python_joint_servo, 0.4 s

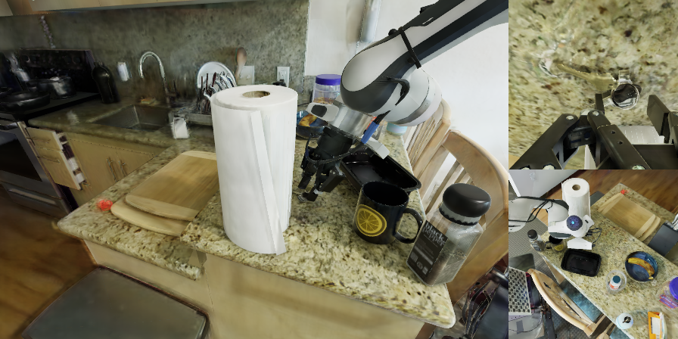R joints 23 9 -8 -127 39 145 -85, 568 199 22, 14 38 -92, -94 35 0, 46. Camera 248 589 388, 69 -50 -52, -60 -80 -3
arm.servo_j([0.393, 0.164, -0.137, -2.212, 0.677, 2.533, -1.491])
arm.gripper.move(0.046)

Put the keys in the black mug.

arm.servo_j([0.385, 0.131, -0.146, -2.188, 0.641, 2.465, -1.487])
